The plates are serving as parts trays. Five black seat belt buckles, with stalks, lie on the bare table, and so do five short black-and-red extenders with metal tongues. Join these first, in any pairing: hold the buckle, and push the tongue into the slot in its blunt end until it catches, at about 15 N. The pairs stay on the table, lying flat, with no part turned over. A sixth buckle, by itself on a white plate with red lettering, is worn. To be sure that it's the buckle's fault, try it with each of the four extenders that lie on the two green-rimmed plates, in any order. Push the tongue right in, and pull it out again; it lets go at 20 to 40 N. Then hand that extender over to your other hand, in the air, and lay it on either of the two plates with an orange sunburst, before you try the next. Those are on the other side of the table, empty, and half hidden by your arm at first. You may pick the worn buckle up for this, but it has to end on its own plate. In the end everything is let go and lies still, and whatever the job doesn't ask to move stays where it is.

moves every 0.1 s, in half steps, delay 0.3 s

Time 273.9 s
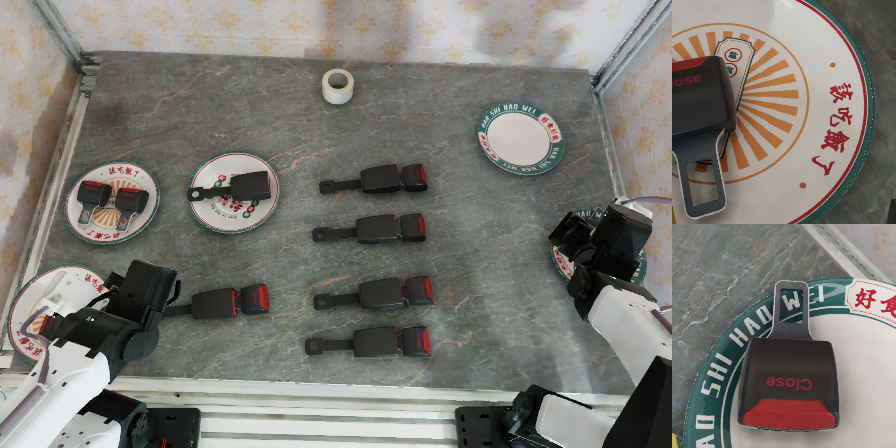C567 R618690332545567559579501439075 L406691299435567535544495590072

L610496559507596495500
L614490563511598493500
L612486566514600493500
L610484568515600495500
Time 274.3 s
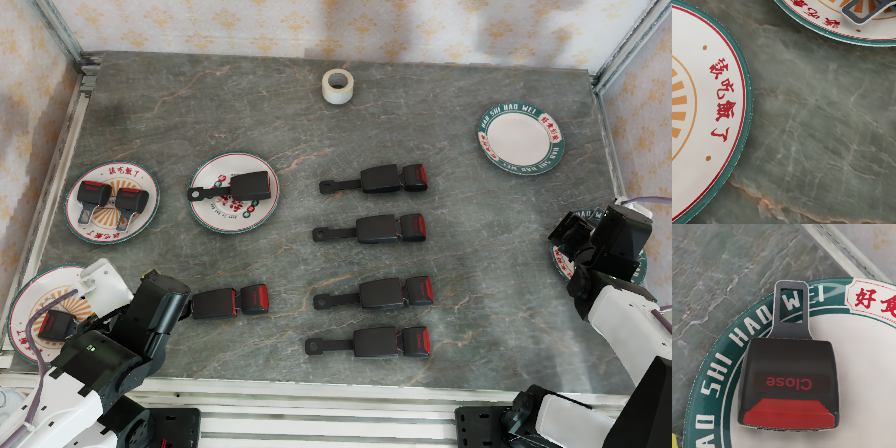C567 R618690332545567559579501439075 L417690304452566558576498565082

L601478570521598494500
L599466572526598494500
L597450575531596495500
L595440576535598496500
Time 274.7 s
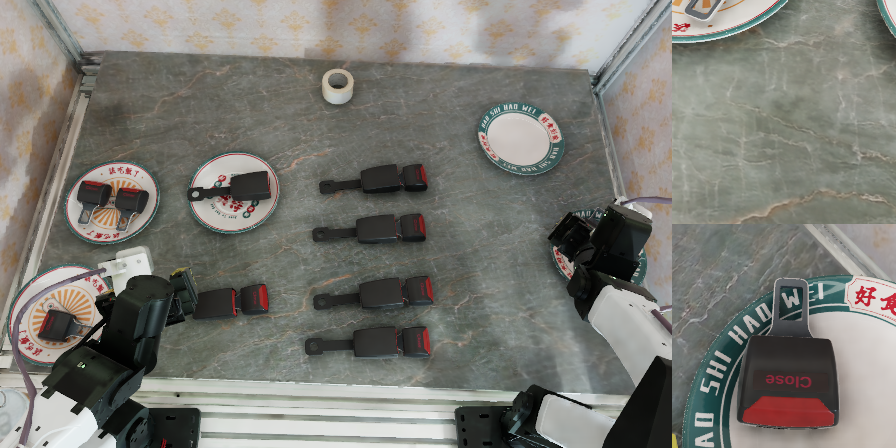C567 R618690332544568559579501439075 L428690311480566572596498529082

L594448572532598496500
L591444569532598496500
L590442567531598492500
L587440564531598492500
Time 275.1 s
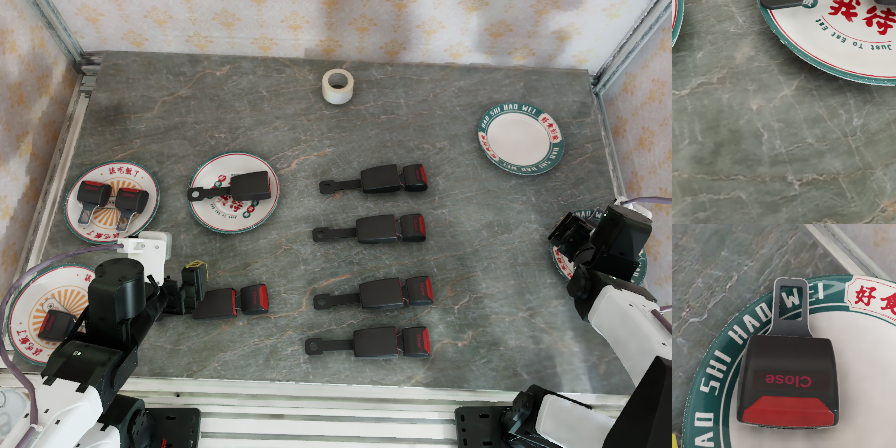C567 R618690332544568559579501439075 L435691320509565575599498490082

L580444560529598488500
L575452556526598488500
L564456557523594485500
L558464552519590484500
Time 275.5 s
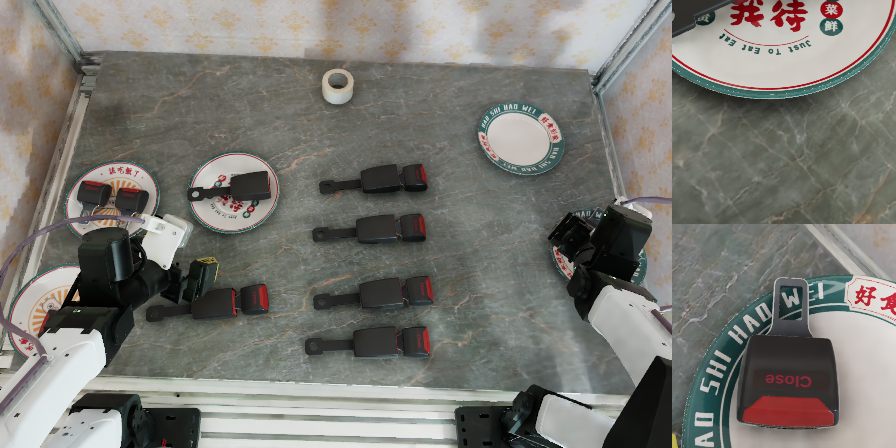C567 R618690332544568559579501439075 L441694327536568564589496454082

L549464550514584483500
L543468545513578482500
L540468539510572479500
L537470534507568480500
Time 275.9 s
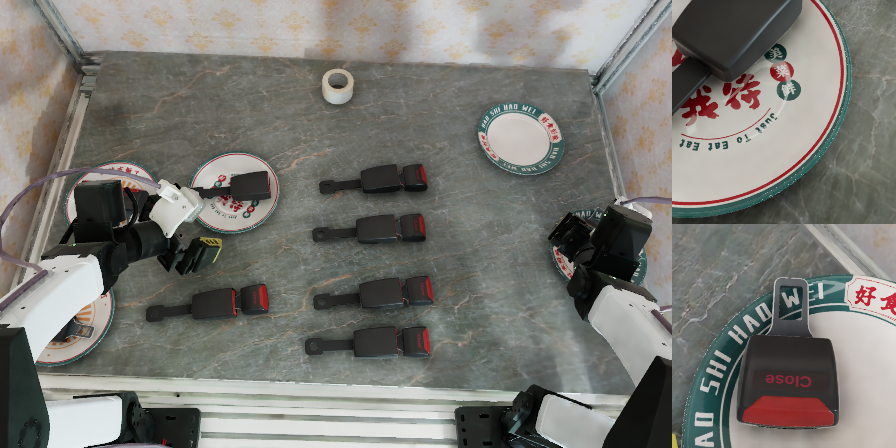C567 R618690332544568559579501439075 L446692339558566548565497424082

L535472527505562478500
L533474523504558477500
L533478539505548478500
L530482560510540479500
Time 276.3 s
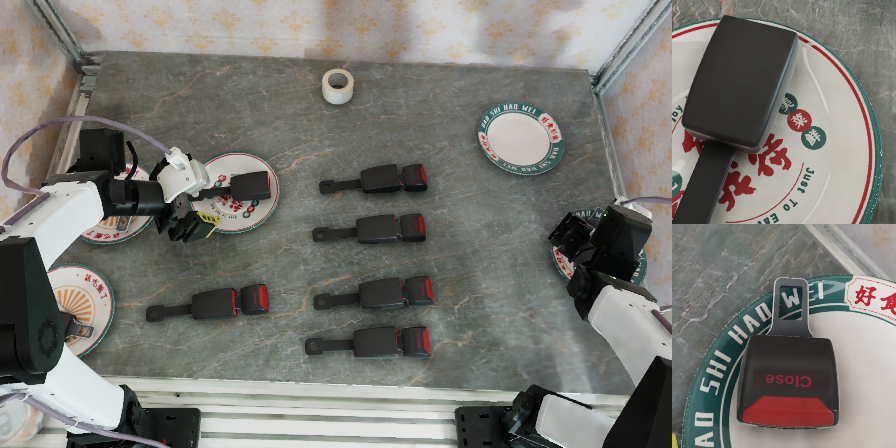C567 R618690332544568559579501439075 L448690351570565529539500408082

L536498538504528480500
L542512509495520478500
L540510484491514477500
L539500488494510476500
